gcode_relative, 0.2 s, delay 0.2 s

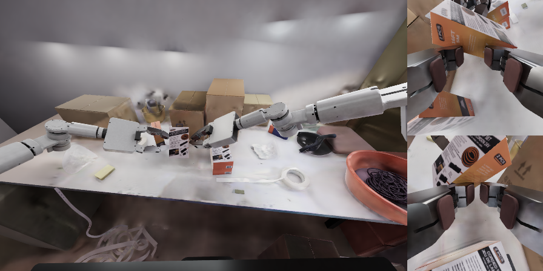R 640 70 140, 35 73 -59, 94 -26 23, 23. L 631 205 143, 27 -85 -44, -85 0 -52, 51. Base. Camera 56 2 638, 79 1 -62, -1 -100 -2

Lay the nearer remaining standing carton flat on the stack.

T1 G91 G1 X-0.9 Y-10.4 Z3.2 A0.0 B0.0 C0.0 S23.8
T2 G91 G1 X-1.9 Y-10.6 Z3.7 A-0.5 B3.5 C0.2 S50.3
